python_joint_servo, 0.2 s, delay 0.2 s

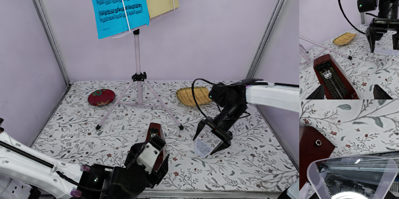R joints 29 95 70 -67 -39 63, 196 -167 127, -32 54 -78, -61 -74 -26, 69. L joints -93 91 47 21 -60 -7, 125 1 194, 84 -51 -19, -54 -81 -23, 66. Camera -177 10 653, 76 3 -65, 3 -100 -1
right.servo_j([0.505, 1.650, 1.226, -1.170, -0.682, 1.095])
right.gripper.move(0.069)
left.servo_j([-1.618, 1.591, 0.826, 0.369, -1.040, -0.120])
left.gripper.move(0.066)

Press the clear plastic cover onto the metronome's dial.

right.servo_j([0.534, 1.583, 1.215, -1.114, -1.103, 1.170])
right.gripper.move(0.066)
left.servo_j([-1.567, 1.595, 0.696, 0.957, -0.710, 0.392])
left.gripper.move(0.073)
